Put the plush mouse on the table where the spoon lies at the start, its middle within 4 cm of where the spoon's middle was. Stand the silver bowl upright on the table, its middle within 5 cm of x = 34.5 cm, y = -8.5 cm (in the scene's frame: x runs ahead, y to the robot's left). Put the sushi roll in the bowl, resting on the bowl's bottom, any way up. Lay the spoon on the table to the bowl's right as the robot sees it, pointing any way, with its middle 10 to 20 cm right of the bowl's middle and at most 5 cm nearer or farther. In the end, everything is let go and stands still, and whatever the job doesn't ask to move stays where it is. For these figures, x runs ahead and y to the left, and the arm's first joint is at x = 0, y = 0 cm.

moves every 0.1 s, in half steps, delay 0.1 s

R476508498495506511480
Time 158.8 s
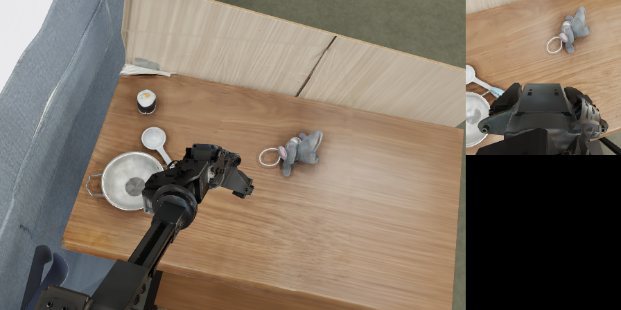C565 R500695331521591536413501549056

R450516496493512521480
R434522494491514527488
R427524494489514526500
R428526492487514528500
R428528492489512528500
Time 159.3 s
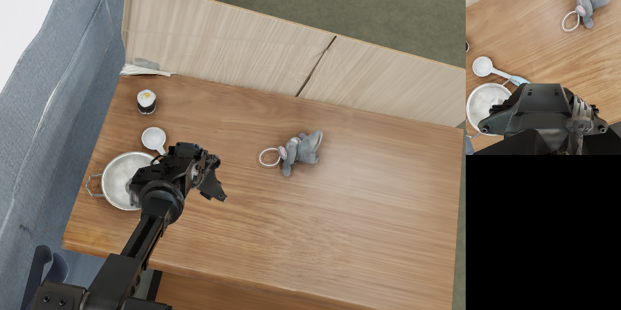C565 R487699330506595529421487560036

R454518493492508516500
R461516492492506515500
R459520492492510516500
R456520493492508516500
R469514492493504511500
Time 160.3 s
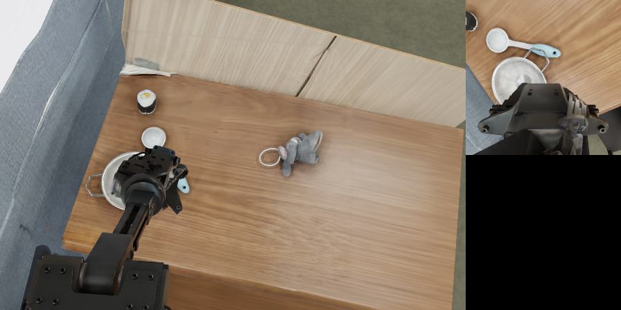C565 R473706330488597522434476571036

R481514493496502507500
R481514493496502507500
R485512494497502505500
R491508496
R494504499
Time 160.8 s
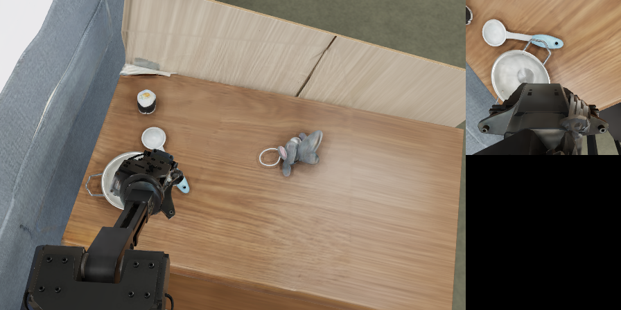C565 R471708329484597520438475574036

R492502498
R493504496
R495504497
R496502499
hold
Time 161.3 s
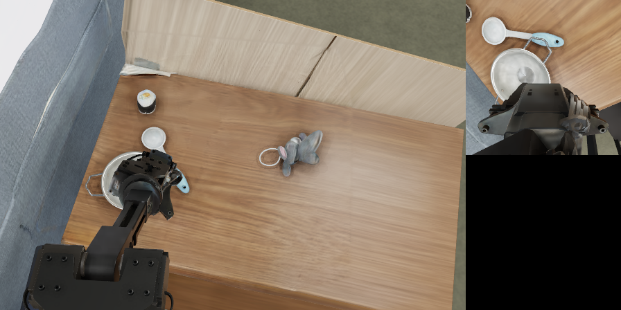C565 R470709329483597519438475574036

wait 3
R502526500
R502550500
R501554496
R501542496
R502522499498498500463
R502508499500498500463
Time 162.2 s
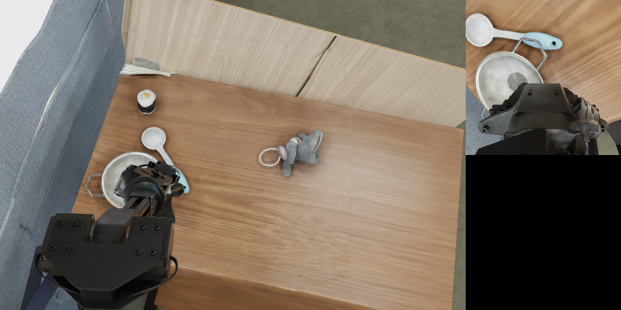C565 R470719329483597519437475574022

R502500500500500500478
R502500500500500500494
R502500500500500500494
R502498500500502500494
R502480500
R502460500
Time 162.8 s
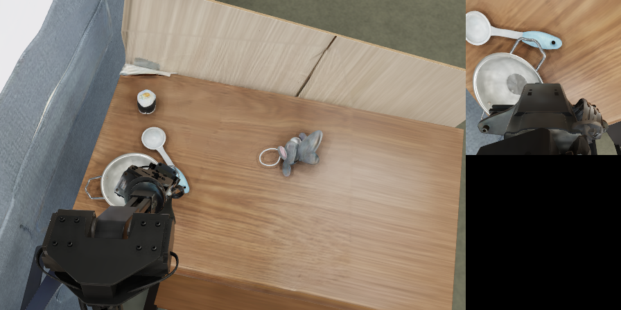C565 R470719329483597519439474575006

R502430500
R501408504
R502436507
R503468511507498498494
R503490505
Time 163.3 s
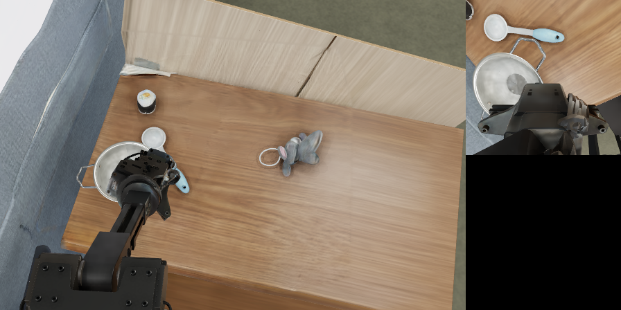C565 R469706328482597518439474575006

R503492505
R501492504
R501492504
R501494504
R501496502
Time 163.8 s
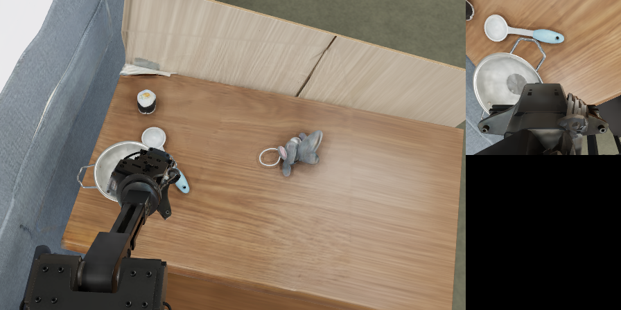C565 R469706328483597519438475574006

hold
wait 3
R530504495
R560508492
R556508491
R561510488500506502495
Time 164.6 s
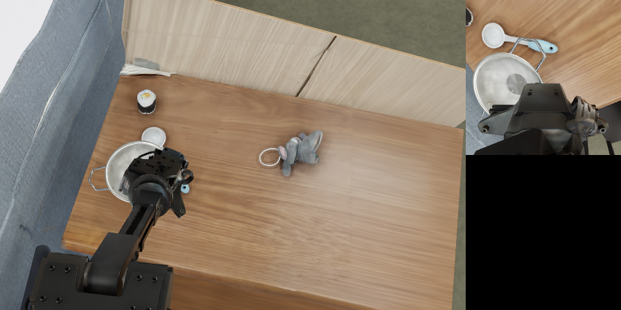C565 R476706328484597519435475572006

R565512488
R576514486497506503494
R578516485497506503494
R577514488500506502495
R578514487499506504495
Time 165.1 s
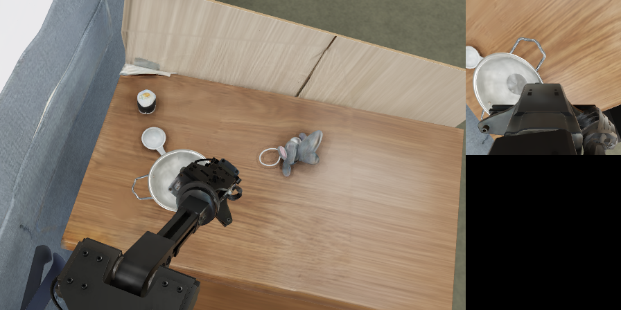C565 R492707325484597519434475571006

R577514488499506504494
R577518488500506502495
R573518488
R546514491499506504494
R539518493
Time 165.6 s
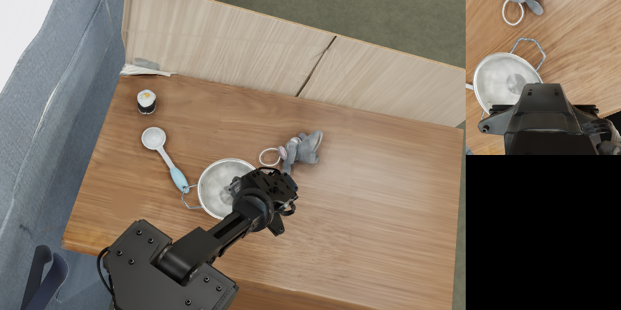C565 R509710322484597519435476572006

R536522495
R539524493
R531520491
R524516494
R517514496
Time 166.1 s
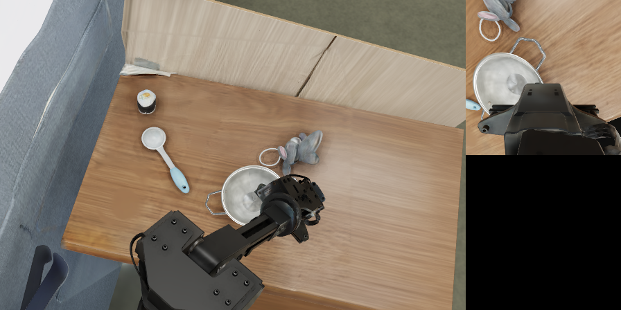C565 R517714321484597518435476572006

R511516499
R504518499
R502520499
R502520500
R504520501
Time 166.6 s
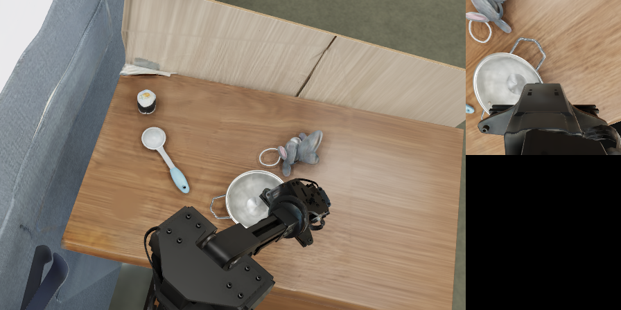C565 R518717320482597517435475572006

R504516501
R504508501502502500525
R506504501502502500525
R506504501502502500518
R504504501
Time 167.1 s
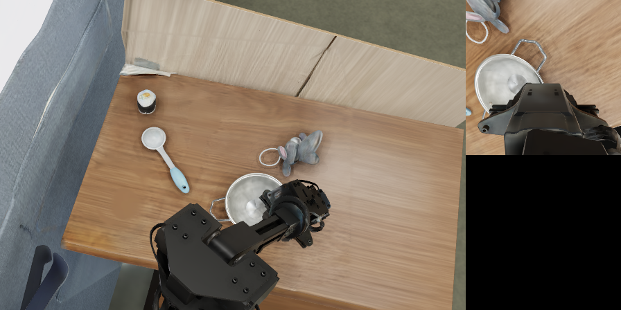C565 R519718321482597517435475572029

R502506499
R502504499
R500504498
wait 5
R493470504500496498500
R486440507500494498500
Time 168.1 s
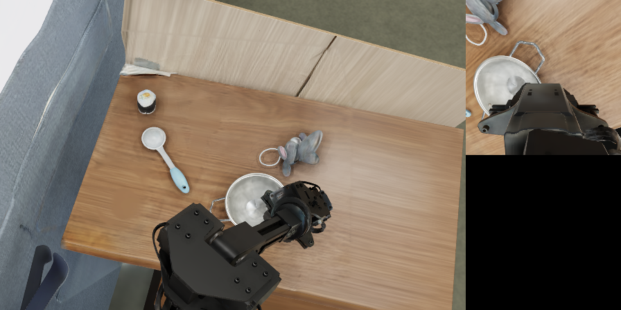C565 R519718321482597518435475572029

R474442514501480496511
R464458520500464492511
R453476523496456491506
R450480527498454491500
R450484529498454491500
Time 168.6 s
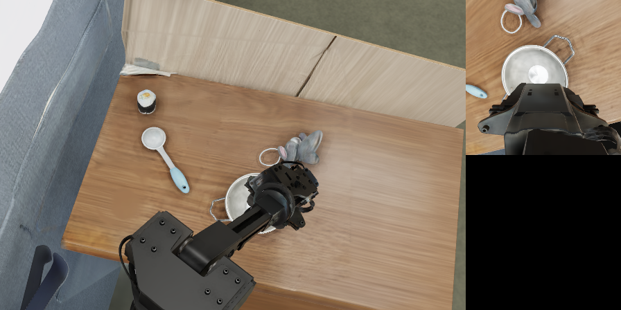C565 R513710324482597516423476559039

R450488527498456491500
R450490527498456491500
R449492524499454489500
R450494527499456489500
R450494527498456491500
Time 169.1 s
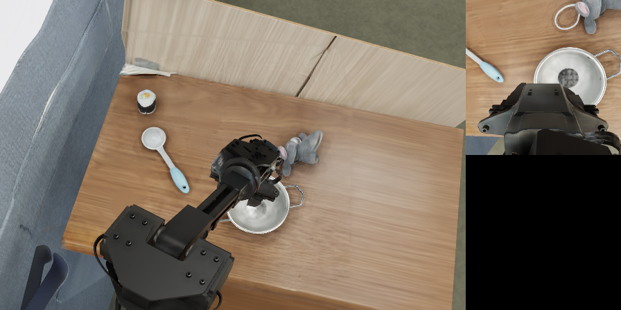C565 R503708330485598510406483529039

R450496527498456491500
R451498523496454491500
R449502522496454491500
R449506522496456491500
R451506521496456491500
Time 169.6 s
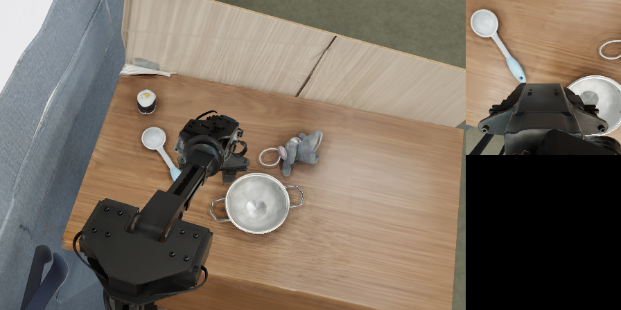C565 R491708338490599506401491492039

R451508521496456491500
R468504513496472493500
R471504509496476493500
R471504509496472493500
R470504513498472493500
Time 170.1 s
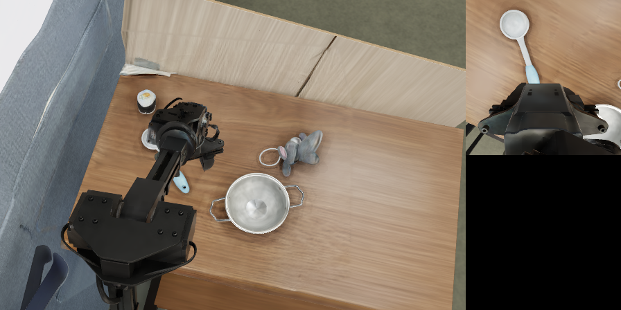C565 R485709341494600503404495471039

R478504507497480495500
R483506504497484495500
R484506504497484495500
R483506504497482495500
R484506504497482495500
